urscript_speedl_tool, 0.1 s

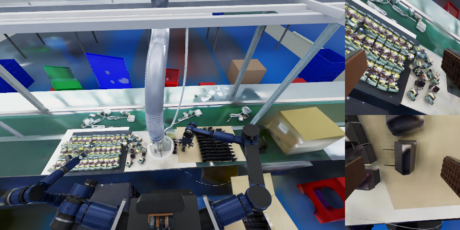R 85 1118 585, -13 99 3, 97 14 -21, 75. L -588 824 380, -3 61 79, 85 -40 34, 75. Camera 1189, -1 76 65, 100 2 0

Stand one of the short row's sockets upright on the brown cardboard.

speedl(in_tool([-0.001, 0.001, 0.011, 0.00, 0.00, 0.00]), a=5) # right
rq_move(0) # right
speedl(in_tool([0.000, 0.000, 0.000, 0.00, 0.00, 0.00]), a=5) # left
rq_move(1) # left
